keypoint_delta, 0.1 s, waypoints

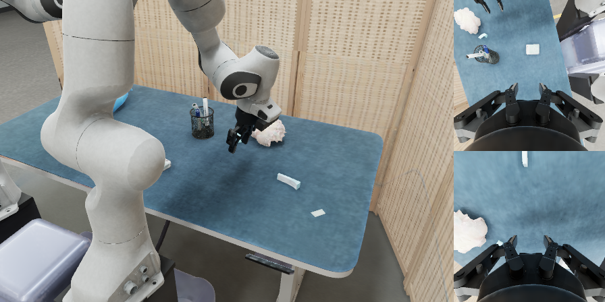R 35 612 966, -21 96 16, -60 0 -80, 62. L -358 427 1053, 19 98 -5, -65 9 -76, 50. Camera 691, 0 55 83, 100 0 0

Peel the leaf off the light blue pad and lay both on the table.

R540491475496500502495498492 L573512506487500498500502498
